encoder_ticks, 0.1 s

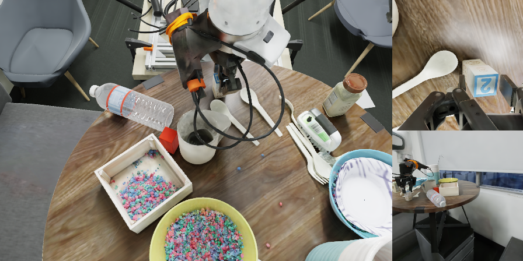R joints 6 -26 -5 -143 -3 106 -99, 353 -1 60, -19 -2 -98, -95 -23 19, 48. Camera 727 -50 535, -45 -1 -89, -2 100 0
2117,1751,1995,424,2009,3258,917,48

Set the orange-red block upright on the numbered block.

2116,1746,1995,437,2009,3239,914,54
